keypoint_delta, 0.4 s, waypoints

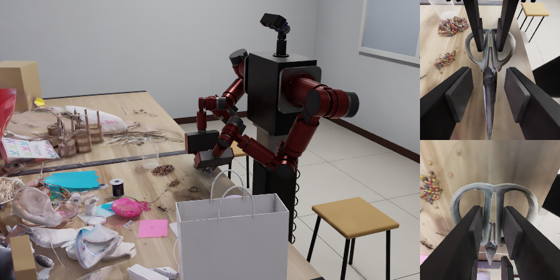R -32 769 1794, 2 100 -7, 94 0 35, 23. L -8 756 1724, -24 69 68, 94 0 33, 37. Camera 857, 0 34 94, 100 0 0

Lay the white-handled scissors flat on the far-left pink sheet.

R500500500521500509478500493 L495514512480499493527500510
